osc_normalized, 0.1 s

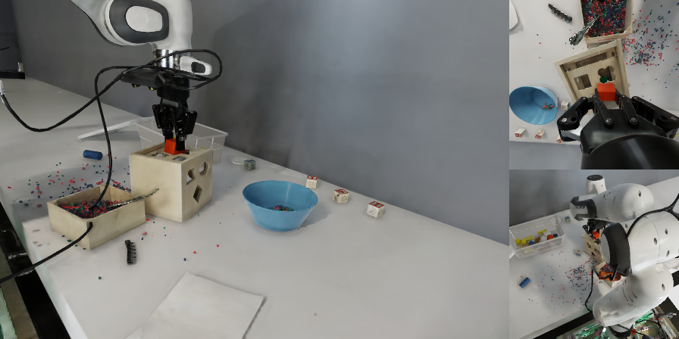R 457 -84 151, 0 0 -100, -13 99 0, 39. Camera 64 -744 360, 68 66 -33, 71 -70 6

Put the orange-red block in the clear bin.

[0.004, 0.002, 0.060, 0.014, 0.002, 0.000, 1.00]
